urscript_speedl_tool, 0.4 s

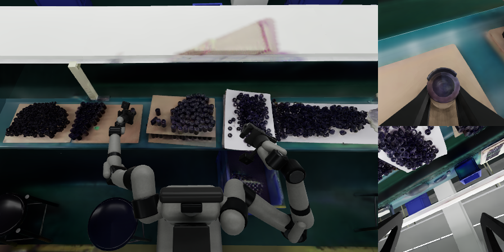R 274 775 397, 1 61 79, -86 -40 32, 89. L -354 1166 735, 31 52 79, 93 0 -36, 27. Camera 1197, 1 88 48, 100 -1 0

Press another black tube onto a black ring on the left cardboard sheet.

speedl(in_tool([0.000, 0.000, 0.000, 0.00, 0.00, 0.00]), a=5) # right
rq_move(2) # right
speedl(in_tool([0.010, 0.000, -0.002, 0.01, 0.01, 0.02]), a=5) # left
rq_move(98) # left
